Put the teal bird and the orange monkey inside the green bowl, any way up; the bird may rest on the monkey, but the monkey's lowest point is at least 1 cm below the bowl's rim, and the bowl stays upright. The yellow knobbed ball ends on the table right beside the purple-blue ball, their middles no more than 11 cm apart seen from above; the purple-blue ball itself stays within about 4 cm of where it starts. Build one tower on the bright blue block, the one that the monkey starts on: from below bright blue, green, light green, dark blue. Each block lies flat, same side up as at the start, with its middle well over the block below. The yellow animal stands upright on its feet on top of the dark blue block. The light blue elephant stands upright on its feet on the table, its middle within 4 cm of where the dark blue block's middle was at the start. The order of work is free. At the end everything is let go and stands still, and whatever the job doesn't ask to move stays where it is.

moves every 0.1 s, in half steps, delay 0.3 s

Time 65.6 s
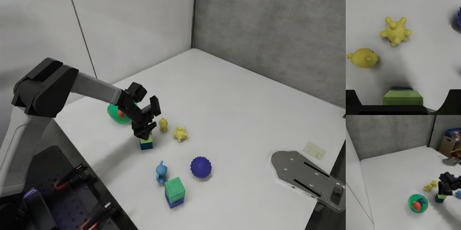C543 R472662389552585510520500402044

R519392514514498490490
R518378502512498489490
R527382475511496491490
R533404450509494492490
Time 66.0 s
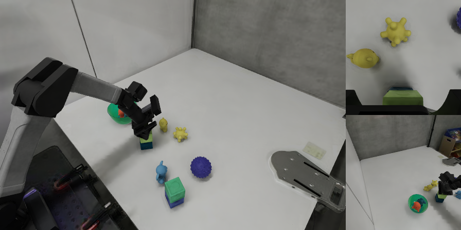C543 R472659389552585511521499402044

R530428426503494497490
R527448416501490498490
R522456419501488498490
R521454421501486498490
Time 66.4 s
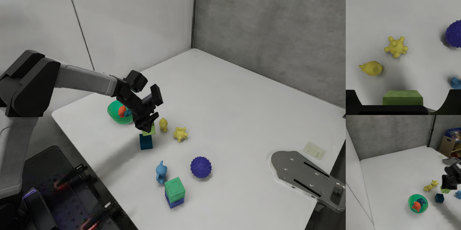C543 R478645384555582514522502402044

R512458447503488499490
R514460448503488497490
R515462440503488497490
R518462424501486498490
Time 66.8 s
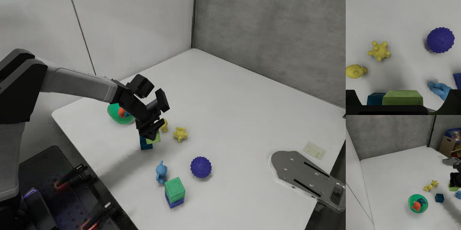C543 R483641371554583514525500403044

R516464442503490497490
R517464445503488497490
R515468440503486497490
R517468428503486497490
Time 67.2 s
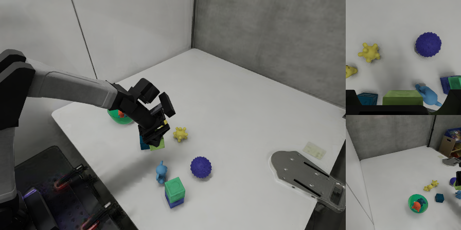C543 R488639360554583516528500404044

R514470443501490496490
R514470443501488496490
R515472440501486496490
R518470430503486497490
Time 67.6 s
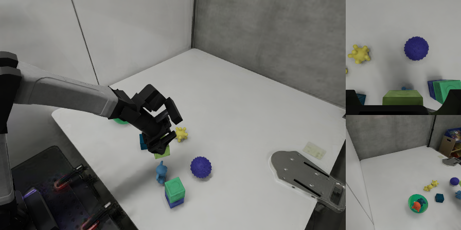C543 R492637350554583517531499405044

R514472443501490496490
R518472449502488494490
R525472449502486494490
R531470447504486493490
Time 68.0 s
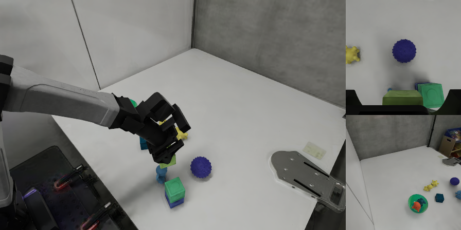C543 R497635339553583518534498406044

R533484448502488494490
R530494465501488496490
R525504481503488499490
R521514488502492501490
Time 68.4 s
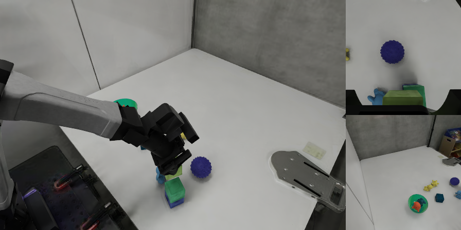C543 R501635330553583519538498407044

R511512491502494501490
R501508496502496501490
R496504501502496501490
R492508499
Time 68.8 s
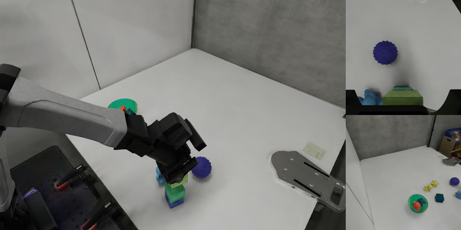C543 R504637326551583521541498409044

R486512498501500504490
R480516496502500507490
R477522495501500509490
R475522494499500508490
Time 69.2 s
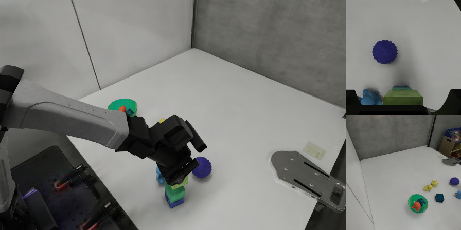C543 R505637326552583522542497409044

R475522492499500508490
R475522492499500508490
R477520493499500508490
R479520493499500508490
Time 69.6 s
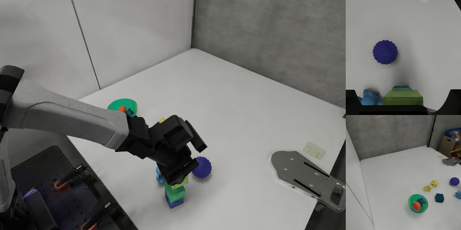C543 R504637326551583522543498410044

R479518493500500506490
R483516495500500506490
R489508496
hold
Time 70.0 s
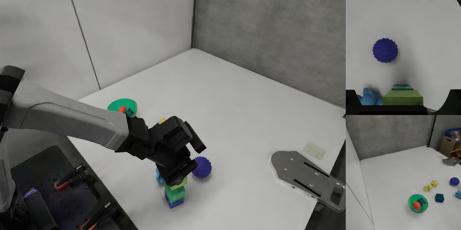C543 R503639326550584522543498410044

hold
hold
hold
hold
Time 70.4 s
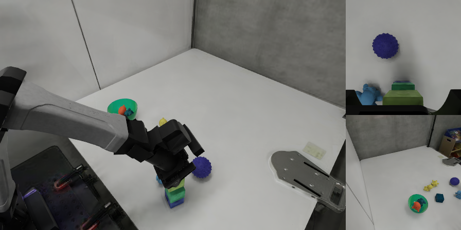C543 R501640326548585522543499410044

R506512502
R509522505
R511530506
R507534504499502502490
R505526504
R505522504
R505520504
R503524503
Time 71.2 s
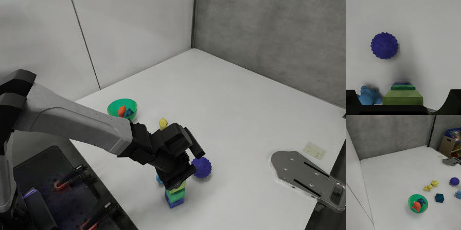C543 R502644326548585522543499410044

R501526503
R501524504
R499518504
R501512503
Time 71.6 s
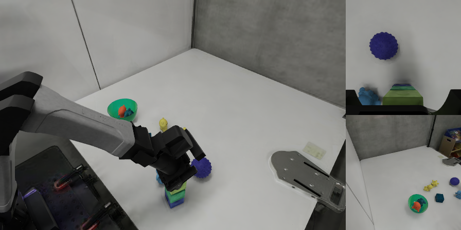C543 R503646326548585522543499410044

R501508503
R503506505
R503506505
R503506505
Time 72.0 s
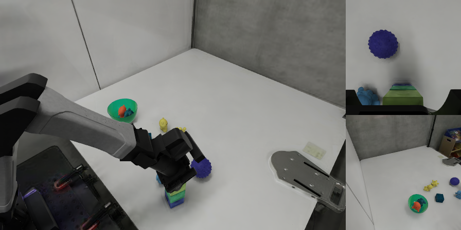C543 R503648326548585522543499410044

R501506503
hold
hold
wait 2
R500500500500500500530
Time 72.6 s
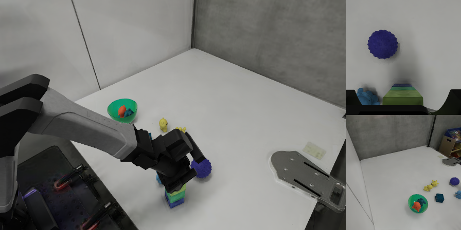C543 R503649326548585522542499409044

R500500500500500500530
R500500500500500500528
R500500500500500500507
hold
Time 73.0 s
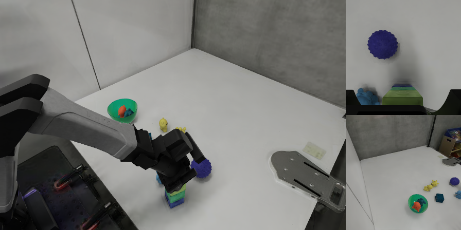C543 R503649326548585522542500409066

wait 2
R502458501502500492500
R503414503504500487500
R504370501505500483500
R512330502508500475500
R522360505508500475500
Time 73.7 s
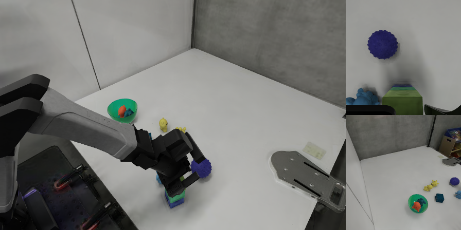C543 R502648326547585522542500409074

R519372521507498477500
R502386532505494483500
R497422556506492487500
R506448580506490487500
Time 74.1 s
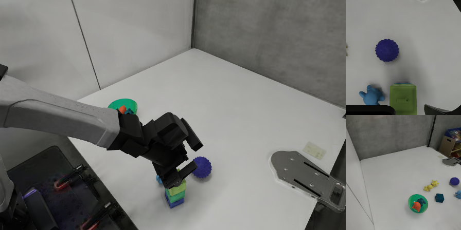C543 R502631326552582523542499409074

R506476586505492491500
R510486587503492490500
R514498588503494490500
R513498590503494490500
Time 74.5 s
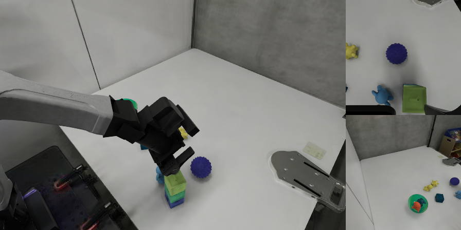C543 R499627335552581528547500412074

R514490569503496490500
R516488568505496491500
R520488576506496489500
R520494590506494487500
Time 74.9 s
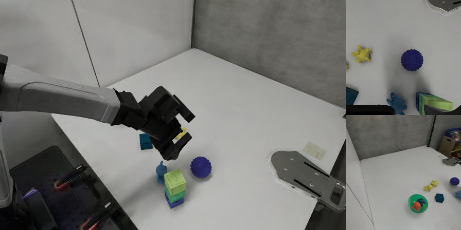C543 R498630349551580531552500414074

R514494576503494490500
R513496573503494490500
R520498576506494489500
R521500586506494489500
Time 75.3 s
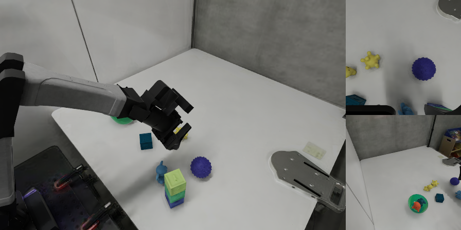C543 R499633360552578535555501417074

R515498572505494491500
R514502574505494491500
R520502578506494489500
R522506591506492487500
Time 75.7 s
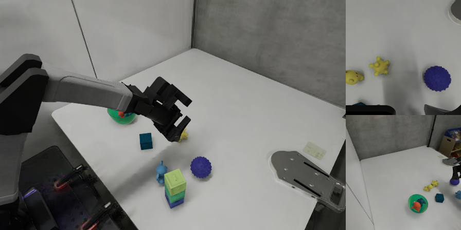C543 R500637371552576538559500419074

R513502571505494491500
R516508570505494491500
R523510574506494489500
R527514582507492490500
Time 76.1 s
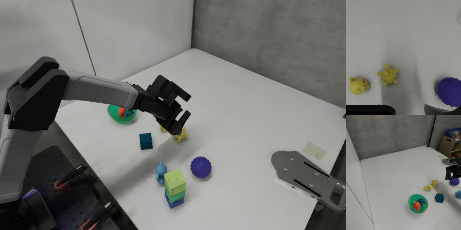C543 R501641382552574542562500422074

R514506561504494493500
R515508553504494493500
R520504548505496491500
R524506550505496491500
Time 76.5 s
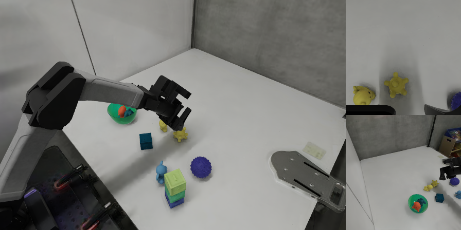C543 R504647392552572545565500424074

R516508541504494495500
R506504527501496496500
R501500517
R498496514501496498500
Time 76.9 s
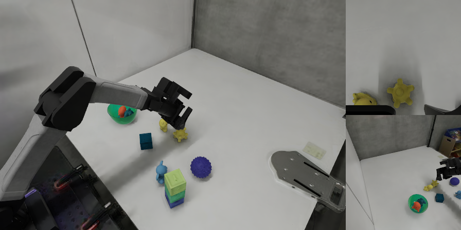C543 R506651396553571547566500425074

R494500511
R490506505497496501500
R487510502
R485514501495496503500
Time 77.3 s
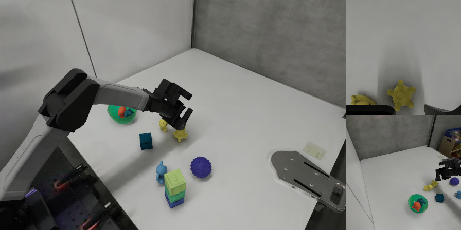C543 R506652397553571547566500425074

R485514501495496503500
R487512502495496503500
R487512502495496503500
R487510502
R488510505
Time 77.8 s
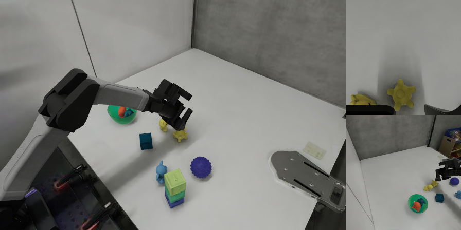C543 R506652397553571547566500425074

R488508505
R491506503
R497502503
hold
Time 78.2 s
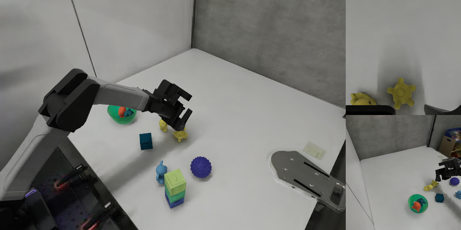C543 R505653397552572546566500425074

hold
hold
R502496501
R501496503
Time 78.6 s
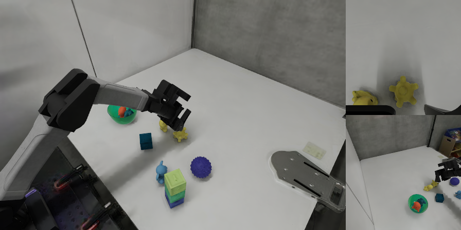C543 R504654397551573546567500426074

R501496503
R501496503
R502496501
R502496501
R501496503
R501496503
R501496503
R502496501
R501496503
R501496503
R502496501
R502496501
R510512509501500498471
R518526516501502498471
R517528514501502498486
R513536511500502500507
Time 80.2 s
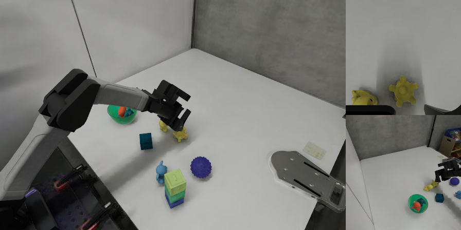C543 R504654397551573546567500426060

R515532511
R519526514
R515522511
R512518508
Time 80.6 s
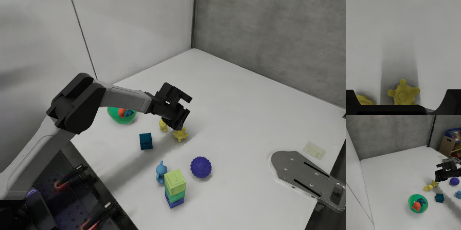C543 R507659399551573546567500426045

R511516506
R509518505
R509520505
R510522503
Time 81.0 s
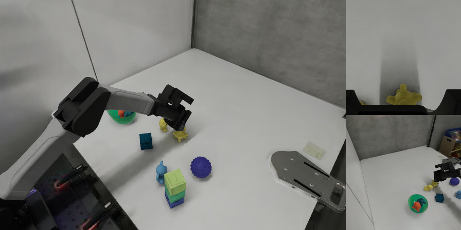C543 R509662401552572546567500426045

R506520500
R503514497
R503510497
R503508497
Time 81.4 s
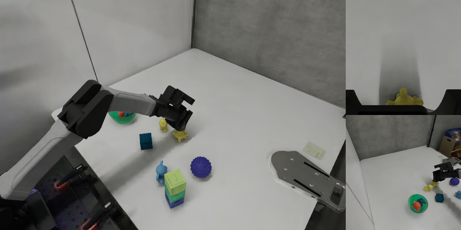C543 R510664403552572547567500426045

R503508497
R501508496
R501508496
R501504496
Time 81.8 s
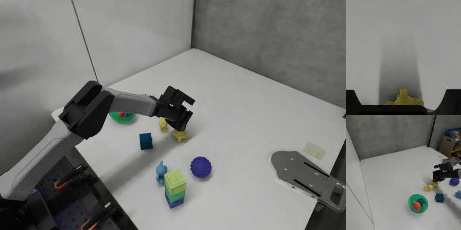C543 R510664403552572547567500426045

hold
hold
hold
R503500499500502500460
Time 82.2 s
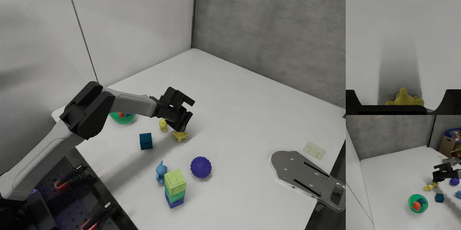C543 R510665402552572546567499426045

R501500498500500500460
R502500501500500500470
R500500500500500500491
R500500500500500500494
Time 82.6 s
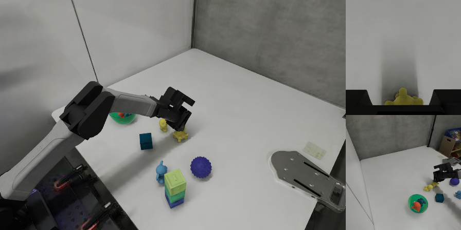C543 R510665402552572546567499426009

R500500500500500500494
R500500500500500500494
R509452505506500495494
R518406510509502490494
R520384498509502490494
R521362486509500490494
R530362465512500487494
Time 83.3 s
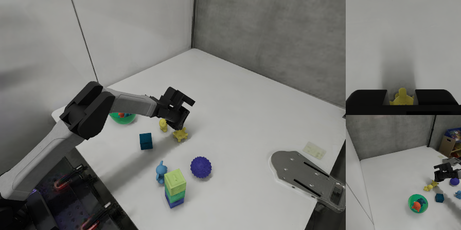C543 R510665402552572546567499426006

R536382438510500488494
R535416415507498492494
R523450434
R514464437501494498494
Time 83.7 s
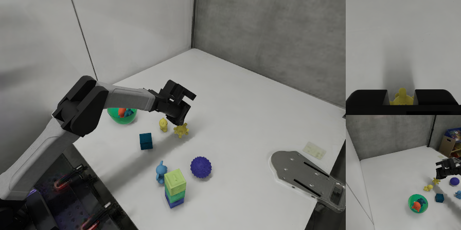C543 R513652398555570546565499424006

R513464439503492497494
R512454441506490495494
R517458447506492494494
R519464454506492494494
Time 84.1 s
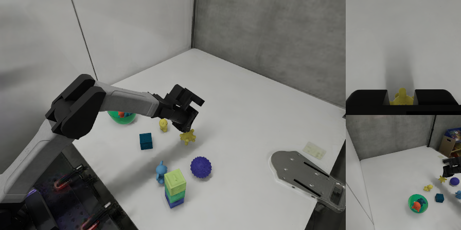C543 R517653385555572543564498423006

R511474466504492495494
R502474480503492497494
R496476492503492497494
R494480498503492497494
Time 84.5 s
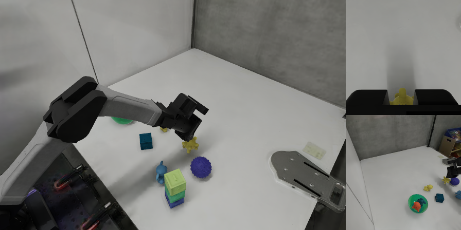C543 R520654376555572543564498423006

R492486498503492499494
R491492495502494501494
R491496495502494501494
R489502494
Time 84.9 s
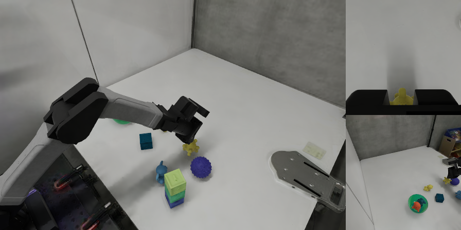C543 R520655376554572544565498424006

R488508492501494503494
R486508491501494504494
R488506492501496504494
R490506493
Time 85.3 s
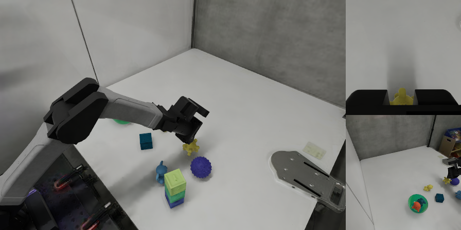C543 R520655376554571544565498424006

R490506493
R490504493
R490506491
R490506491
R494500494
R499494497
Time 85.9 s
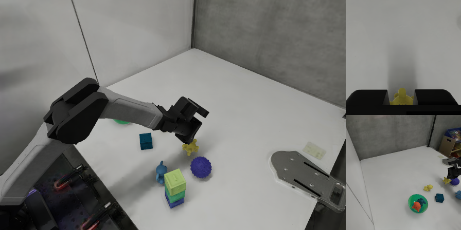C543 R519656376553572545565499424006

R499490502
R499490502
R501488503
R503486503
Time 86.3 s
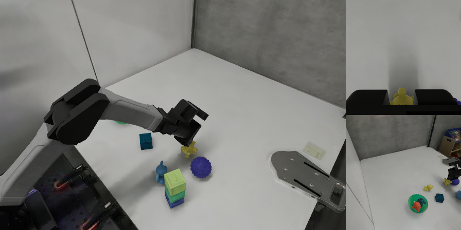C543 R518657375551573545566500425006

R505486504
R505486504
R505486504
R505486504
R503486503
R503486503
R503488503
R501494503
R502500501
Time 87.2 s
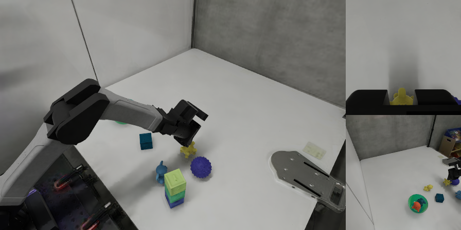C543 R518657375551573545566500425006

hold
hold
R499516502
R497528501
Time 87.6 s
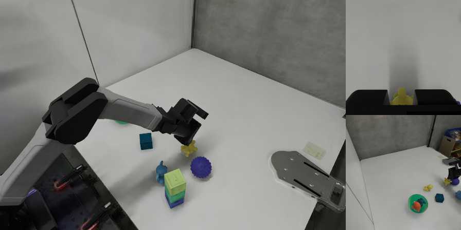C543 R518656375552572546566500425006

R496536501
R490548497497498503494
R485556493494500506494
R483562493494500506494
R484568491493500508494
R483574488493500508494
